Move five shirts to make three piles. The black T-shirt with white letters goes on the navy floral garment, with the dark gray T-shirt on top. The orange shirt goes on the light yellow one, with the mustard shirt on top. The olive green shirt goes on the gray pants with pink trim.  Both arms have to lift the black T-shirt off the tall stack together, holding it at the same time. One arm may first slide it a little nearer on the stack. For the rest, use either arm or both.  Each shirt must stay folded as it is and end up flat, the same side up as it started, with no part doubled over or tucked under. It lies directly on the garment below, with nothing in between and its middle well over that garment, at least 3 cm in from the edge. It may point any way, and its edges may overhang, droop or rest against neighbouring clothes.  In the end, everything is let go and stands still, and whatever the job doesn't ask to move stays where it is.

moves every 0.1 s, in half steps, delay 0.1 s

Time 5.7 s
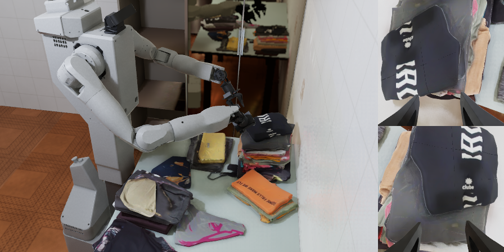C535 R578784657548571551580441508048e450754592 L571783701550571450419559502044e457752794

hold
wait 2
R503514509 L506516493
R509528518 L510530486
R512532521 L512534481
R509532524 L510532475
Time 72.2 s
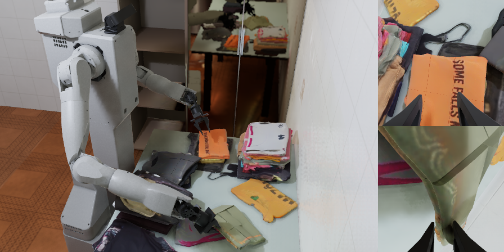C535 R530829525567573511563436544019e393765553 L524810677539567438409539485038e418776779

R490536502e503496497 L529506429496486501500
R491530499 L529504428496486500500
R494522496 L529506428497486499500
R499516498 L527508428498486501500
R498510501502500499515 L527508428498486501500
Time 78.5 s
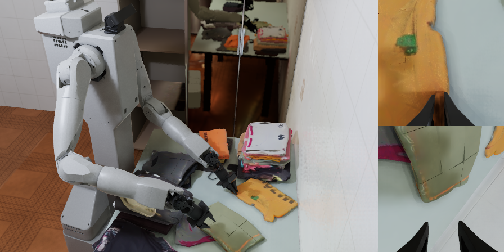C535 R523815521564577508566440546032e384757543 L560845599561569461426532442009e448780689

R564518551491502505500 L472494504500508500492e501514544
R563520543488504509500 L477490500498510501492
R564520536486506509500 L480488499497508499492
R566518542488504509500 L477492496497508499492
R568518545488504509500 L473500495498508501492
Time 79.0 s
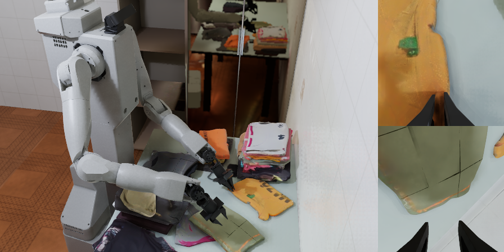C535 R537821530557582497572451549032e400761551 L555844602559570459423533445009e447783698

R565518544488504509500 L473502495498510501492
R566518546488504509500 L475502494498510501492
R567520548488504509500 L478500493497508499492
R558516542491504505500 L479500491497506499492e503502520
R552512543493502505500 L479502489498506501492e506502517
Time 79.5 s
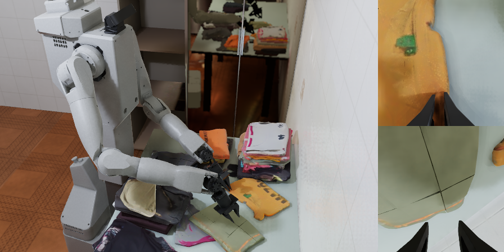C535 R552827540549586485578464551032e418762562 L551845603557570457421534449009e445785702

R544514537493502505500 L484502491498508501492
R538514533495502504500 L488502492498506501492
R534514534 L493500494
R531512538 L491498493
R525512533498500501500 L490498491
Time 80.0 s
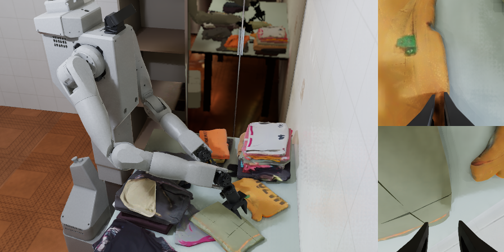C535 R560831548546587481580469550032e429761570 L550845602557569455420534451009e446785704

R517506524 L491500493
R515504518 L493498492
R514504516 L493498492
R513504512 L493498494
R513502517 L496500495
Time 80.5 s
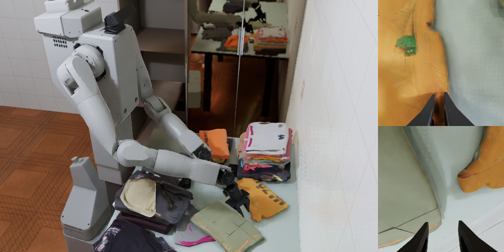C535 R564833552545587480581469550032e434761575 L549845602556569455419534451009e446785704

R513502517
R511502513 Le509498507
R511502513 Le509498507
R509502514
R508500510 L504500505
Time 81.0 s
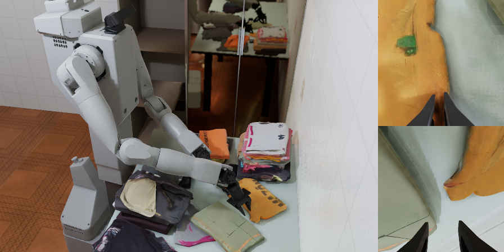C535 R566834555545587480581469550032e436760577 L548845601556569454419533452009e446785705

R505500507 L504500505
L503500503
L503500503
L503500503
L501500504
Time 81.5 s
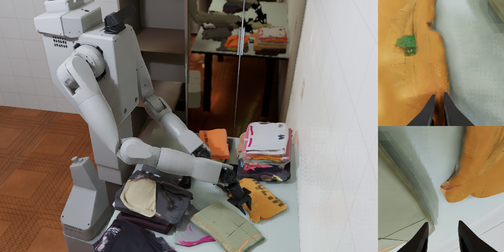C535 R566835556545587480581469551032e436760578 L548845601556569454419533452009e446785705

hold
hold
hold
hold
hold
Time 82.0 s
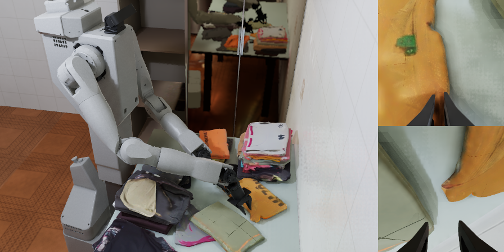C535 R566834556546587480580469551032e437760578 L549845601556569454419533452009e447785705

hold
R504512511
R508522521
R509528531
R513528536
R512526532
R510524526
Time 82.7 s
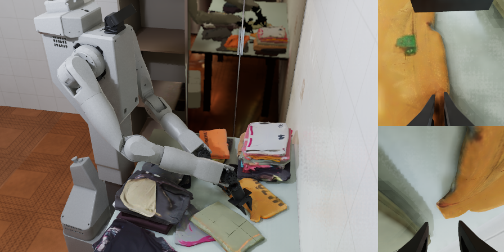C535 R568840561546587480580469551032e440760583 L548845601556569454419533452009e447785705

R508524521
R507526519
R506526517
R506522515
R503512509
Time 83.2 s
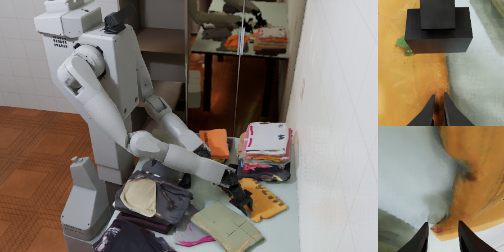C535 R570846565546587480580469551032e445759589 L549845601556569454419534452009e447785705

R498508505
R497502499500500500467
R495504498501500502467
R496504500501500502481 L497500497
R496506500500500500492 L493502494
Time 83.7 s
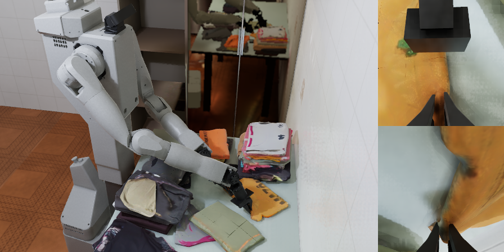C535 R572846566546586480580469551009e446758591 L550845602557569455420534451009e447785705

R495504498500500500492 L493502494
R496504500500500500491 L496502495
R498482505 L496482500
R499458509 L498460505
R502444512 L500444506
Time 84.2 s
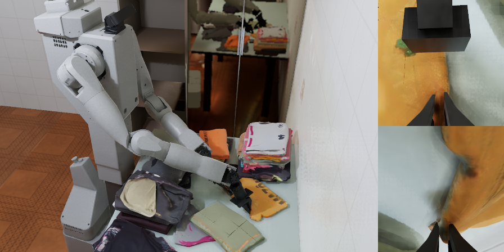C535 R570845566545587478581471551009e445759590 L549844603555570455419533452009e447785706

R509436512 L507438508
R507458508 L511460507
R508480505 L512480504
R506492504 L509494501
R504492500 L507494502
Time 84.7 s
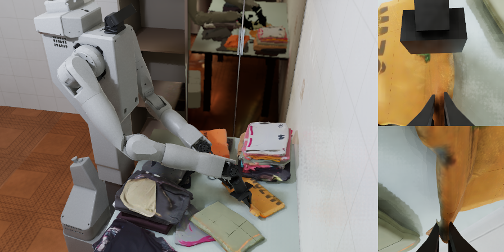C535 R570837568546586479581470551009e441761585 L548836604555570454419533452009e447786710

R505492502 L507494502
R504492500 L507494502
R504494500 L507496502
R502496499 L504496500
L504496500
L504498500
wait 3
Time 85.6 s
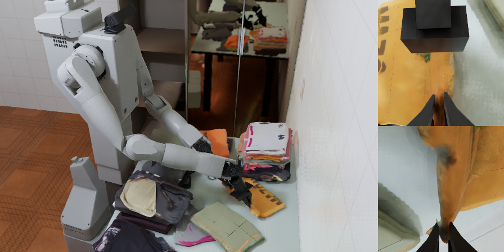C535 R570836568546586479581470551009e440761585 L549836604556570455419533452009e447786710

hold
R503476501 L503476501
R505452502 L505452502
R508418505 L505416502
R505402502502502499491 L509392501
R495392493500506500491 L505380496497506499492
R484390487499508498491 L499380492497510499492
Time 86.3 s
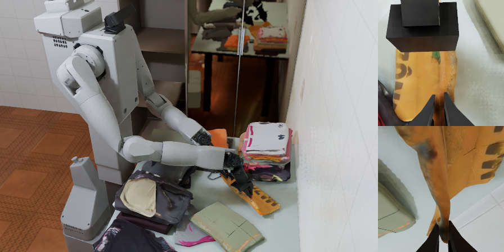C535 R571821569545587479581470550009e438760580 L548821605554571455418533452009e449785712

R474392482499510498491 L495380491499510496492
R465396475499512498491 L490384489500512496492e482502464
R460402478500514500491 L490386497501514497492e448512434
R460402489501516497491 L485386506501512497492e447512430
R474422516502516493491 L475410518500518500492e472508476
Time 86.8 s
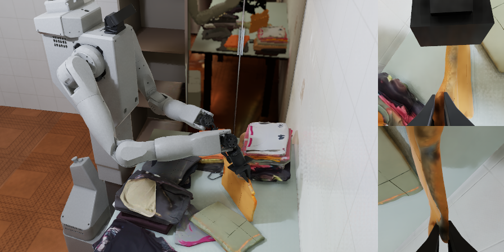C535 R564793566543587475586470542009e433759572 L549794605552569450415535461009e452784713

R486442537501516491491 L484428538499518496492
R494468558501514491491 L508460561501514491492
R498476571503514490491 L530482587505510490492
R496490570504512494491 L527490584505508492492e498504552
R497496567502512495491 L520494578504510492492e487506541
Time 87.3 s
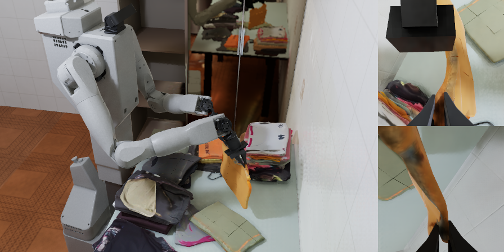C535 R561780576546584470588462529009e432761574 L548780616546567442412539475009e451785718

R501496561501514491491 L515500569501510491492
R501498561501512491491 L508504563502512493492
R502500570502510493491e510508528 L516502573504510492492
R502502574502512493491e512508532 L523500581504508492492e496498553
R502500570502512493491 L522500577504508492492e493498551
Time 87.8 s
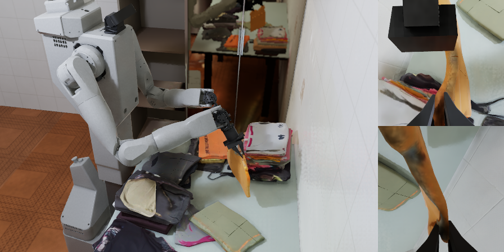C535 R561779591548581466588456519009e434764582 L552780633545565439413546484009e450785731

R504496569501510491491 L516500573504508492492
R503498571502510493491 L511502571504510492492
R501500572502510495491 L512504574502510493492
R500504577502508495491 L517504581502506495492
R502504576502508495491 L514504578502506495492
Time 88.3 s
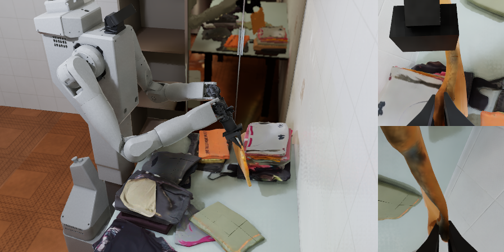C535 R562778608550578463586450511009e437766591 L556779650544562435415552492009e449784743

R501504572502508495491 L510504573504506494492
R502504574502506495491 L508508574503504497492
R500504577500506496491 L507508576503504497492
R500504575501506497491 L506508574503504497492
R500504577 L502508576
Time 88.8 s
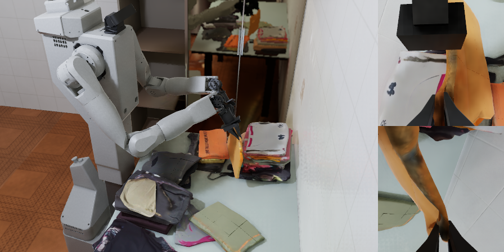C535 R561779626551577461584447505009e440768602 L559779668543561434417556497009e446782756

R501504578501502497491 L500508575
R500504577 L499510573502502499492
R500506577 L498510575e481482554
R499506577 L498512575
R499506577 L498512575
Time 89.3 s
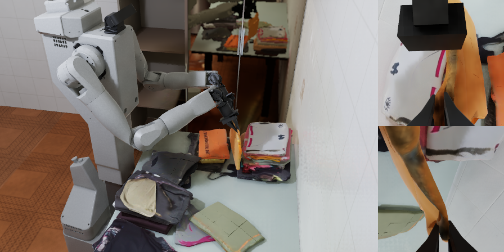C535 R561781644552576461584445504009e443767613 L559781686543561433418557499009e441779767

R496504576 L495512574
R493506575 L491512574
R491508574 L488512571
R476512568 L473516565
R461514561 L458520558
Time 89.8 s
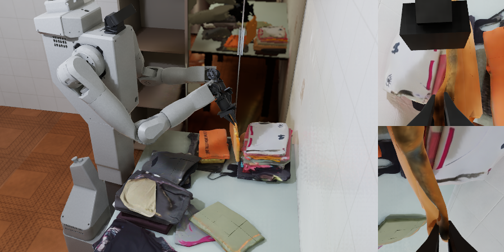C535 R560783662552576461584445505009e444767624 L558782705543561433418557499009e434775777

R459516549 L452522550
R446522533 L441528530
R438522516e443542519 L432528519
R434522512e432548523 L429528509e429492522
R426540506 L429536505e428492518
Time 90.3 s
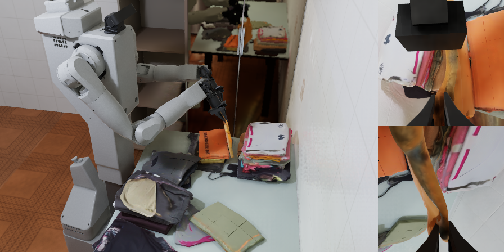C535 R548786672552575461583445505009e437772628 L545786714543561434418558500009e420774783

R425544504 L429542503
R431542498e421544516 L431538498
R438540495e414542532 L432542495
R435548498e409540531 L435548498
R433558503 L443546502
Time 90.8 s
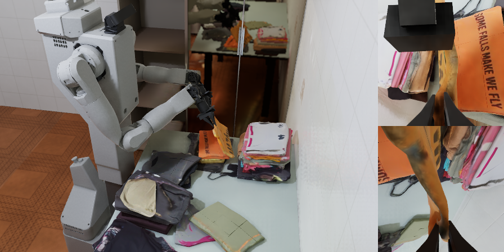C535 R532794671552575460583445504009e421781631 L529795713542561433418557500009e404772785

R460538502e463516497 L467528502e466494500
R467534497e466514500 L471528498
R469532497 L469534497
R463544497 L461546499
R470542498e473510491 L468540499e470498494
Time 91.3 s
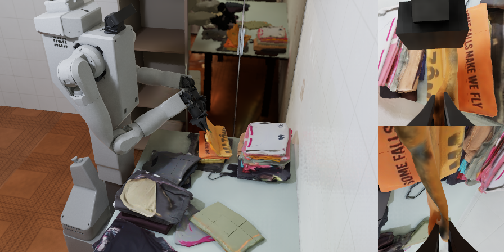C535 R523802671553575461583444504009e409786632 L521803714544561434419558500009e394771785

R471544498e467510502 L471538498
R484526497e486504492 L485522501e485500495
R482530502 L483530500499500503492
R476544498501502502491 L475546501
R475554496500502506491 L473554497500500506492
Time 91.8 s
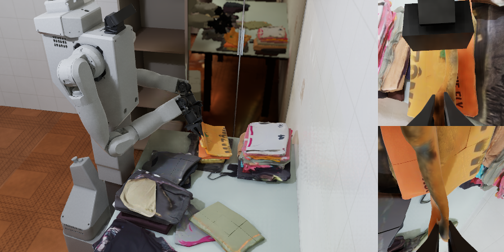C535 R517811672552576461584445504009e403788630 L516811714543561434418557500009e389771784

R482538498e498502484 L480538497500500506492e489502493
R485540499500502504491 L485532499500500506492
R489542498498500507491 L487536499498500507492
R490544497499500509491 L487544499500498511492
R489538500499502509491 L489538500499498509492
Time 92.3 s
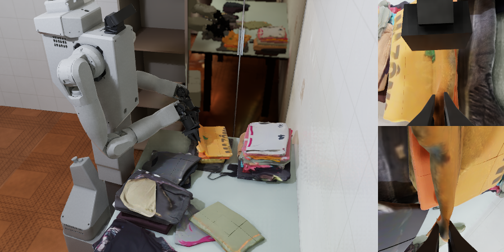C535 R513822671548579461586450504009e401789628 L511821714539564434415553500009e387771783

R494526500500500504491 L496526500500500506492
R498510501501500502529 L497514499501500504530
R500504500500500500529 L500506500501500502530
R499502498498502501523 L500502500501500502523
R499502498498502501505
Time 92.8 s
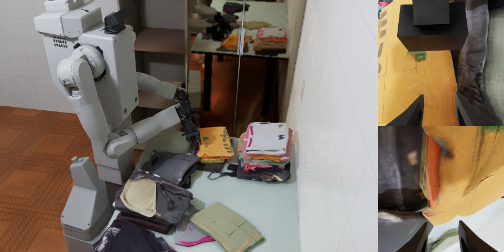C535 R512826671545580461588453504035e401789628 L510825714537565433413549500036e387772782

hold
hold
hold
R489484504 L491486510
R476468509 L479472518
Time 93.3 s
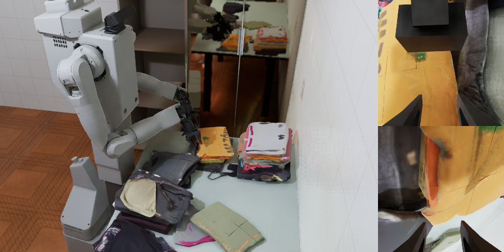C535 R512826671545580460588453504037e400789628 L510825714537565433413549500037e387771782

R474460486 L474456522
R474462463 L472452523
R473470438 L476446522
R473476427e452510473 L480444522
R476478430e444510493 L484446521
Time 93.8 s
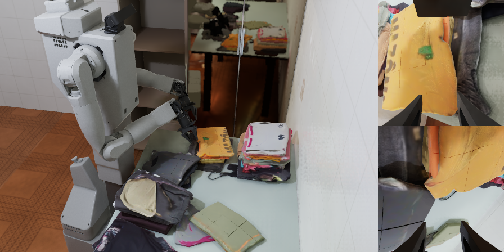C535 R506815666545580461588452504037e396790624 L506813719537564433413549499037e381767786

R471484445 L483450517e477488502
R473484457 L486458514e479496495
R481484449e460504491 L492462512
R483484447e462504490 L490474508
R483484453 L490480508
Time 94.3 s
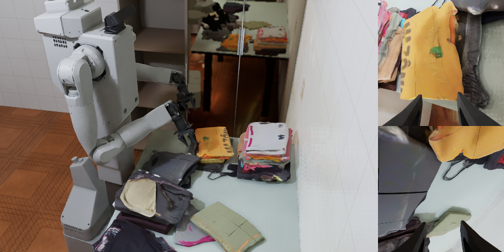C535 R502809651545580460588453503037e387792620 L504801723537565434413550500037e378765787

R479490467 L492482507e484508480
R484490461 L492482507e484514474
R490496474 L496490500
R492494477e483502495 L499496498
R492494477e483500495
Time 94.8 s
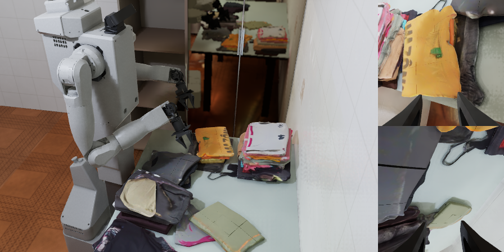C535 R499806644545580460588452504037e383792616 L502797725537565433413548499037e375766784

R489496483 Le494514477
R493496488 Le494518472
R494496483e487500500 L503496497
R493498481e485500501
R493498486
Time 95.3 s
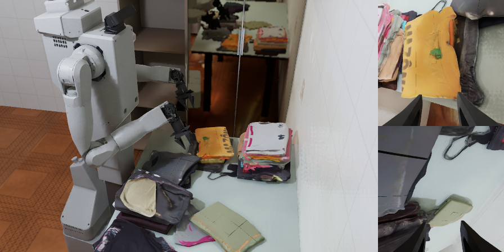C535 R498804640545580460588453503037e381792616 L502797724537565433412548499037e375768781

R493496488 Le493514475
R496498489 Le494516472
R495502491e489500506
R495502493e489500506
R495502498
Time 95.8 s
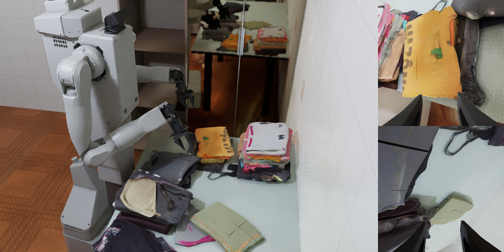C535 R497804637544580460588453504037e379792616 L502797724537565433413549499037e375769779

Le497508486
Le497506486
hold
hold
hold
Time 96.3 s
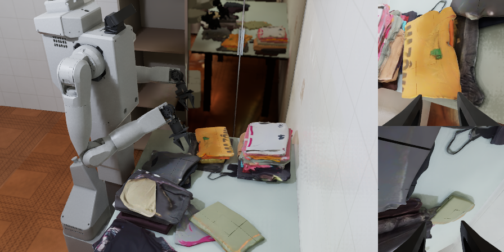C535 R496804637544580460588453503037e378792616 L502797724537565433413549499037e375770778

hold
hold
hold
hold
hold
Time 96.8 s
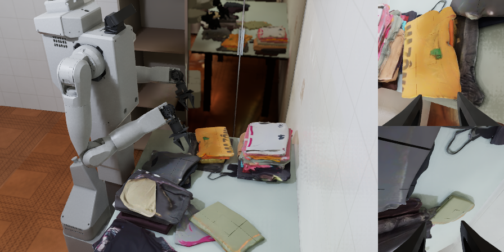C535 R496804637544580460588453503037e378792616 L502797724536565433413549499037e375770778

hold
hold
hold
hold
hold
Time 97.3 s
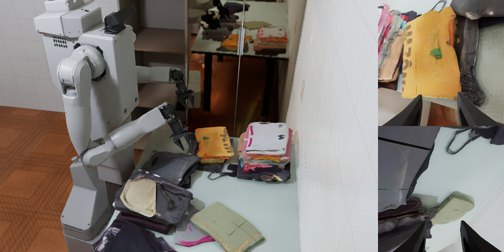C535 R496804637544580460588453503037e378792616 L502797724536565433413549499037e375770777

done
